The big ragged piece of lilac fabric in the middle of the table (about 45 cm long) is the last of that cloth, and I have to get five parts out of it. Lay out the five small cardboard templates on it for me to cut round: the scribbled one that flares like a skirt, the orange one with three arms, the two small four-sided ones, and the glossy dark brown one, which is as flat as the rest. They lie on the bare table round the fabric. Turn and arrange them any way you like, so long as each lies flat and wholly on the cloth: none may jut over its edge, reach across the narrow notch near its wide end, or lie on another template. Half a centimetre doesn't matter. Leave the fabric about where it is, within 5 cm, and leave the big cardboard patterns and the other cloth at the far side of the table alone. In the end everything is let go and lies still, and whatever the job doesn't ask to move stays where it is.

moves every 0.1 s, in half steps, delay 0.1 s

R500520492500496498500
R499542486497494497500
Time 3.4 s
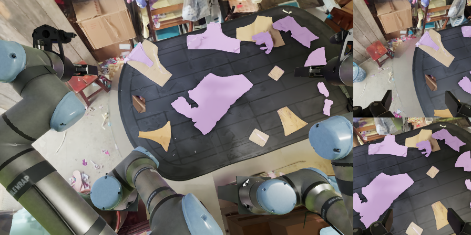C571 R603648339500588548600501499088 L418650342500589546600500500087

R499586469494484493500
R498622457493474487500
R498654445488462484495
R496672437485452479495
R497682433480444478495
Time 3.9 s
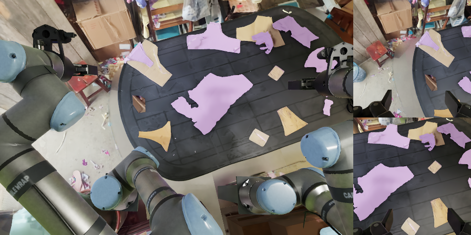C571 R602664333499590544599495511088 L418650342500589546600500500087

R496686431476440475490
R496688431472436476500
R497688433469434474500
R497686433466432477500
R497686435464432478504
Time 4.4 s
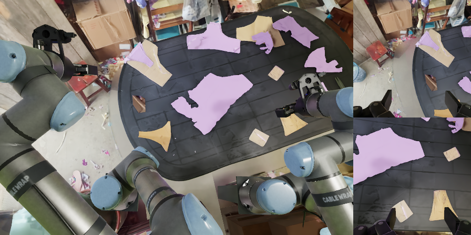C571 R602689324499594533591487540078 L418650342500589546600500500087

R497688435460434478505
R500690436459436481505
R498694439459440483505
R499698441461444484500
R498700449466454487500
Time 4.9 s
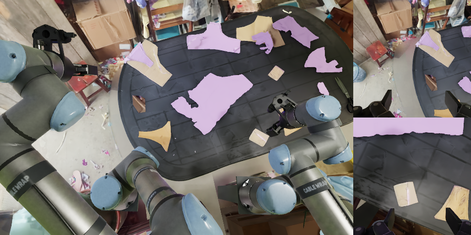C571 R602721314502599511568490573082 L418650342500589546600500500087

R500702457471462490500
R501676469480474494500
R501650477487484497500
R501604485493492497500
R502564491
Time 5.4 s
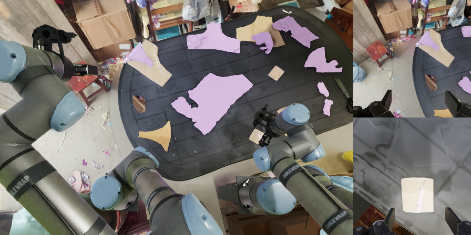C571 R602747309506600500556497583082 L418650342500589546600500500087

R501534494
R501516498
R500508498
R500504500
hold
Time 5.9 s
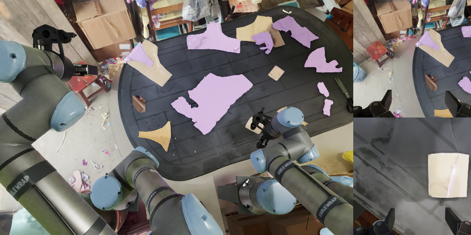C571 R602751308506600499555497583082 L418650342500589546600500500087

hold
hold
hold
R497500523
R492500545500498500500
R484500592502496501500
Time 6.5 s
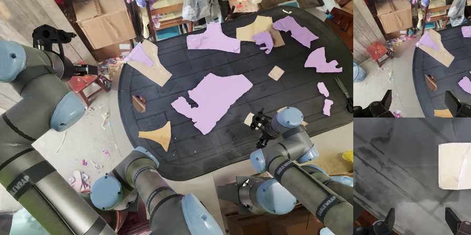C571 R602752309506600499555498584082 L418650342500589546600500500087

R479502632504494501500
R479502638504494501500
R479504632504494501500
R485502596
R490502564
